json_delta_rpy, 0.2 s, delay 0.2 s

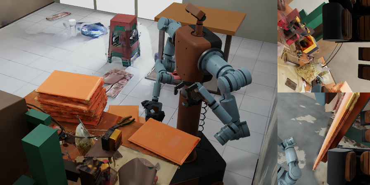R 310 101 8, 1 90 43, 6 -43 90, 55, tips -73 -69 111, -84 -132 118, -63 -148 116, -14 -82 62, 5 -92 53. L 315 422 367, 82 -4 -57, 54 -28 79, 55, tips -74 73 109, -82 138 115, -58 149 113, -12 81 58, 8 92 52. Camera 910 1474 1221, -28 -78 -56, -94 34 0

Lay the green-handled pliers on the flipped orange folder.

{"right": {"position": {"x": -3.2, "y": -8.0, "z": -0.4}, "grip": 0.40}, "left": {"grip": 0.39}}
